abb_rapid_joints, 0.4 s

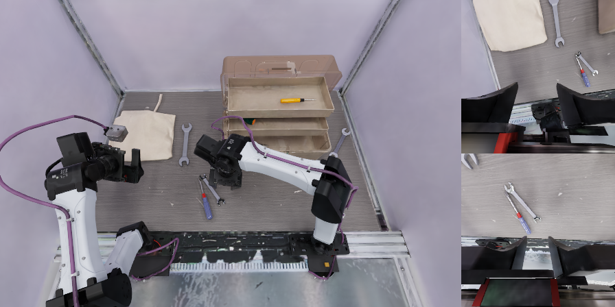R joints 60 106 93 -66 9 64, 179 26 133, 21 9 -97, -5 -99 -11, 51. L joints 19 51 60 -63 18 23, 205 335 215, 64 -12 -76, -18 -98 0, 90. Camera -112 -5 864, 49 1 -87, 0 -100 -1
T_ROB_R: MoveAbsJ [60.5,106.4,93.4,-66.5,8.6,63.8], vmax, fine, tool0;
T_ROB_R: g_MoveTo 51.3;
T_ROB_L: MoveAbsJ [18.8,50.5,60.2,-62.6,18.0,23.3], vmax, fine, tool0;
T_ROB_L: g_MoveTo 89.7;

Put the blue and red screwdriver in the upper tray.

T_ROB_R: MoveAbsJ [71.9,120.0,98.9,-62.9,10.4,54.4], vmax, fine, tool0;
T_ROB_R: g_MoveTo 51.4;
T_ROB_L: MoveAbsJ [18.4,50.7,60.3,-61.9,17.9,22.3], vmax, fine, tool0;
T_ROB_L: g_MoveTo 89.6;
